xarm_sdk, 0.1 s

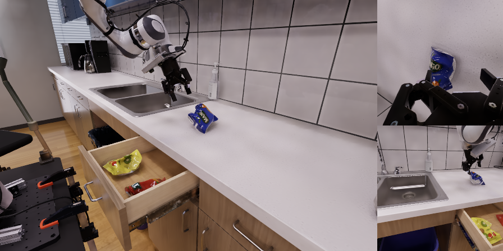R 666 61 123, 12 -47 -88, -21 85 -48, 87. Camera 193 -618 339, 55 74 -38, 80 -60 1
arm.set_servo_cartesian([665.8, 60.5, 122.6, -151.2, 0.1, -165.9])
arm.set_gripper_position(850)

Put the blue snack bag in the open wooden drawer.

arm.set_servo_cartesian([696.3, 56.5, 115.1, -146.6, -0.1, -165.0])
